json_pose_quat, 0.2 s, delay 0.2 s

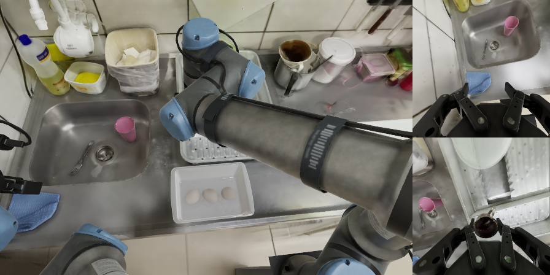R 487 -49 253, 0 0 -100, -26 -97 0, 55. L 292 399 303, 29 10 -95, -18 -97 -16, 88. Camera 72 0 871, 48 -10 -87, -10 -99 6
{"right": {"position": [0.487, -0.049, 0.253], "rotation": [0.001, 0.991, -0.130, 0.002], "gripper": 0.055}, "left": {"position": [0.292, 0.399, 0.303], "rotation": [0.067, -0.983, 0.100, -0.139], "gripper": 0.088}}

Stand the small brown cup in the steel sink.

{"right": {"position": [0.472, 0.080, 0.232], "rotation": [0.001, 1.000, -0.026, 0.002], "gripper": 0.016}, "left": {"position": [0.292, 0.400, 0.304], "gripper": 0.087}}
